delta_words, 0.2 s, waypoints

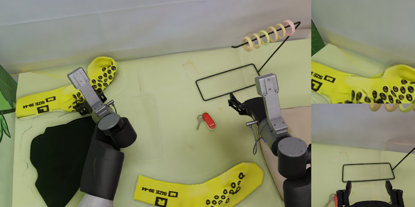R 247 942 359, -19 59 79, 97 -2 25, 70. L -212 1063 393, -44 68 58, 80 0 60, 54. Camera 1091, 0 94 33, 100 0 0

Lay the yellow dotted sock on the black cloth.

L left 1 up 3 near 1 tipaway 0 close 40
